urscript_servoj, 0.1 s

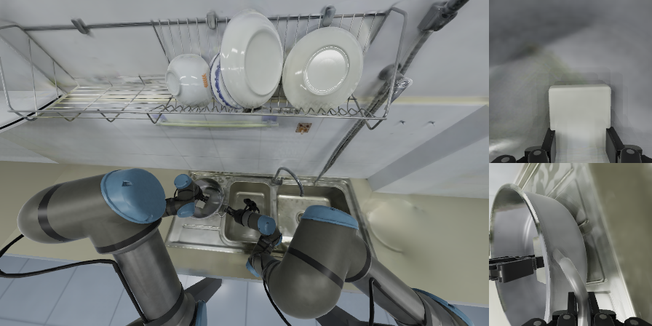R joints -29 -154 -104 39 96 86, 448 219 78, 30 72 -63, -24 -58 -78, 12. L joints -71 -134 -120 -15 88 -147, 519 406 20, 0 0 -100, 25 97 0, 47. Camera 260 62 941, 52 8 -85, 9 -100 -4
servoj([-0.5062, -2.6885, -1.8094, 0.6887, 1.6794, 1.5012]) # right
rq_move(221) # right
servoj([-1.2445, -2.3409, -2.0996, -0.2618, 1.5419, -2.5592]) # left
rq_move(117) # left

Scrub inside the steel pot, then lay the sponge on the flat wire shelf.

rq_move(255) # right
servoj([-1.2147, -2.3345, -2.1026, -0.2681, 1.5419, -2.5300]) # left
rq_move(178) # left
